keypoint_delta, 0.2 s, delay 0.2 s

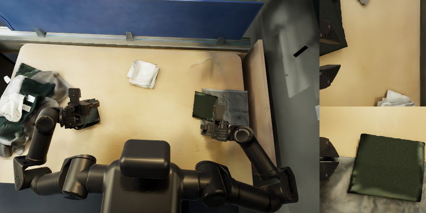R 280 1159 232, -17 95 26, 98 19 -5, 8. L -366 1064 353, 5 85 52, 100 -1 -7, 42. Camera 1193, 1 96 29, 100 -1 0

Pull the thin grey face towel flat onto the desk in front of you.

R498501500507502498491499499 L500500500495501500504500499
